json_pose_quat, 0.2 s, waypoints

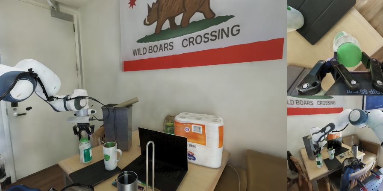R 652 307 169, 1 0 -100, -66 75 0, 58. Camera 218 -619 569, 75 65 -11, 66 -75 -2
{"arm": {"position": [0.652, 0.307, 0.169], "rotation": [0.004, -0.352, 0.936, -0.001], "gripper": 0.058}}

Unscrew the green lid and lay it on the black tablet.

{"arm": {"position": [0.656, 0.303, 0.196], "rotation": [0.001, -0.360, 0.933, 0.001], "gripper": 0.018}}
